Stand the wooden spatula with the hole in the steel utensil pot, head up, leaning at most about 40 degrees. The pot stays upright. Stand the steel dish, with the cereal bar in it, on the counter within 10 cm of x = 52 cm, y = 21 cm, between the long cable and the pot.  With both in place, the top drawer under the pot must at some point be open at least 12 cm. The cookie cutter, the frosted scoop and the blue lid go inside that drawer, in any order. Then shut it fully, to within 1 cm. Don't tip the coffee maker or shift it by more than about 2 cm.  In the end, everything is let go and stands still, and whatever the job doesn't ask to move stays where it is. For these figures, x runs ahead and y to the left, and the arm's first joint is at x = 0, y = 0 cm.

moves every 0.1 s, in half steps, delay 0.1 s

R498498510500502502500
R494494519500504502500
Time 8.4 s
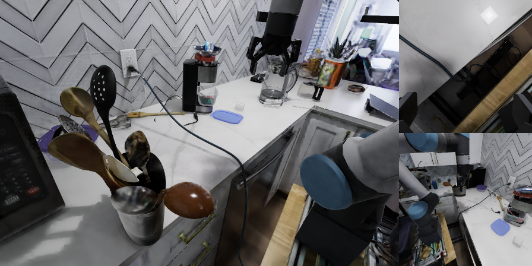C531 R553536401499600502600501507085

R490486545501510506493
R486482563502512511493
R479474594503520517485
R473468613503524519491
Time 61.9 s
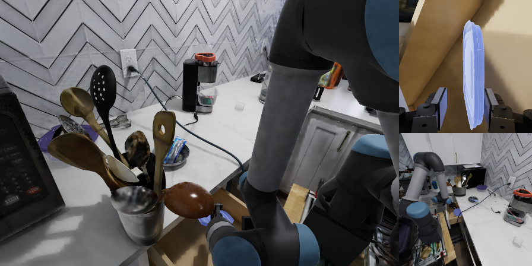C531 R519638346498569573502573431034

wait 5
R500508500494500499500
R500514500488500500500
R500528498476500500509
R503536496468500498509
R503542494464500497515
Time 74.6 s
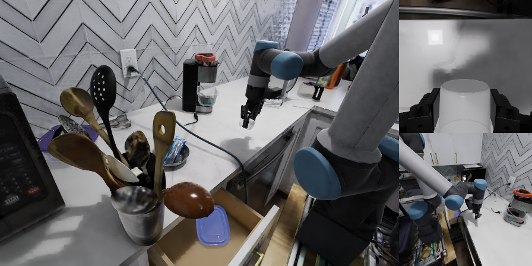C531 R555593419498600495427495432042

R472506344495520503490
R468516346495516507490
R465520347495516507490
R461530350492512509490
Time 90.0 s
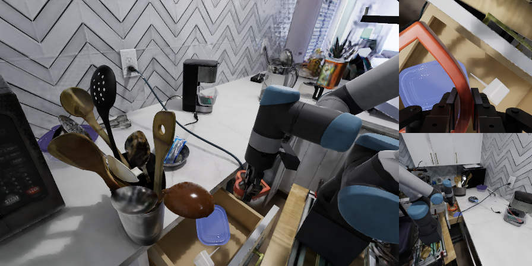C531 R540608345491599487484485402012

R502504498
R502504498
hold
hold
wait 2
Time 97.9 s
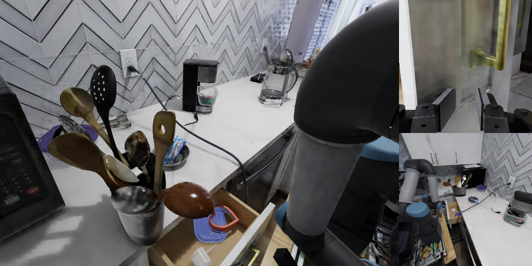C531 R523639304448576538556564447023

R440504558513504508500
R440502558511504508500
R440504558509504508500
R443502557511502508500
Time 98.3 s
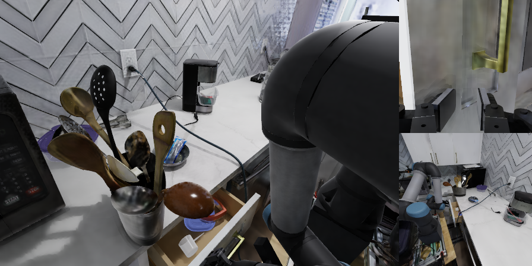C531 R512640313445571544551571451023

R443504557510500510500
R445506555510498512500
R447508553508498514500
R452510550509496516500
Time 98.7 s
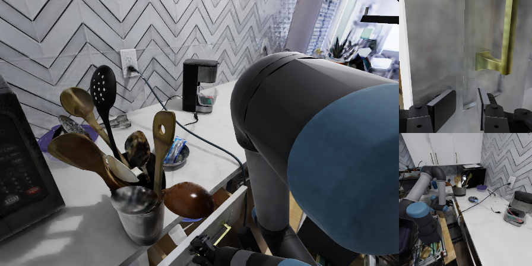C531 R502641323440564548547577456023

R459508543508496514500
R467508535506496509500
R477504524
R484502519
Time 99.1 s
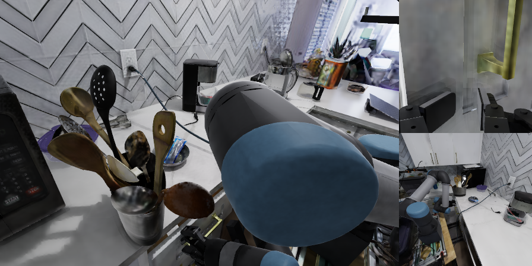C531 R496642329434558548542582461023

R489496514
R489492514
R490490510
R492490509
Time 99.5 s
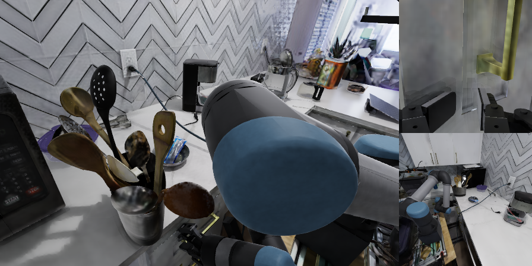C531 R494642331434558548543581461023

R495492505
R495492505
R497494504
R497494504
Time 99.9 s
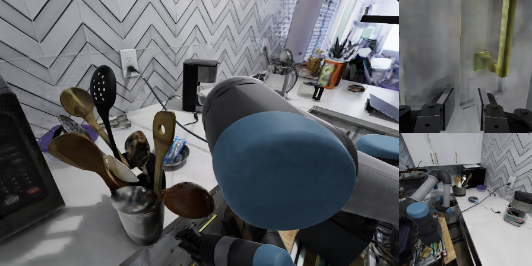C531 R494641331434558548543581461023

R497494504
R497494504
R498496502
hold
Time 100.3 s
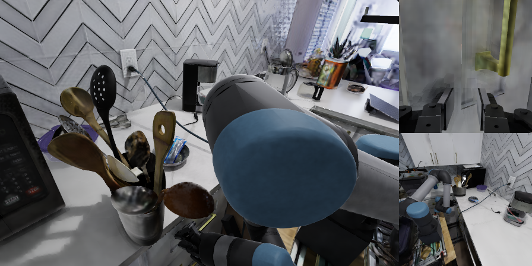C531 R494641331434558548542581460023

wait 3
R507496493
R517490487
R536472472500500502520
R548454462500500500520
R554438459500500500540
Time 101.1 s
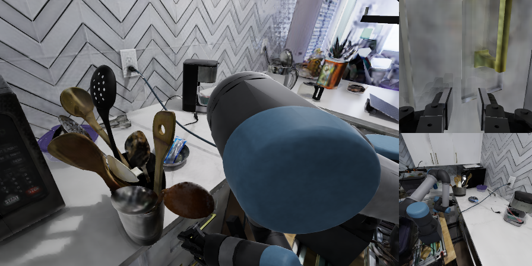C531 R499636328434557549542582460036

R554432463500500500539
R541448475500500500540
R528464481500500500534
R512486490500500500522
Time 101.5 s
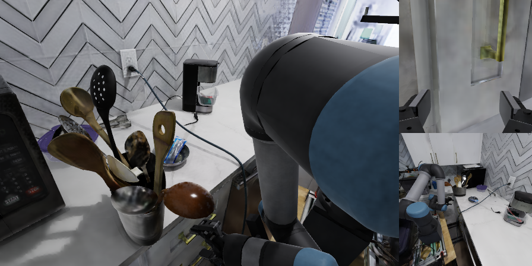C531 R506626323434557549542582460074

R507496493500498500511
R502502498
R502504498
R502504498
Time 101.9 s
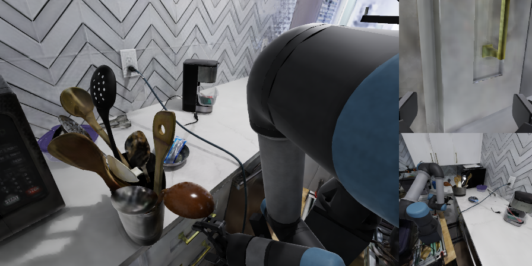C531 R507625322434557549541582460085

R502504498
hold
hold
hold
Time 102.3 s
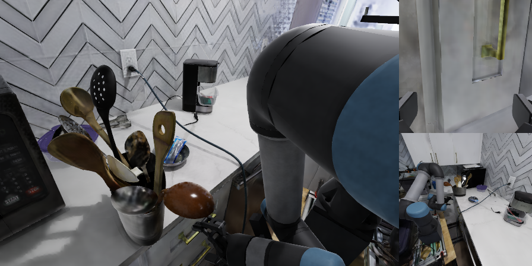C531 R507625322434557549542582460085

hold
hold
hold
hold
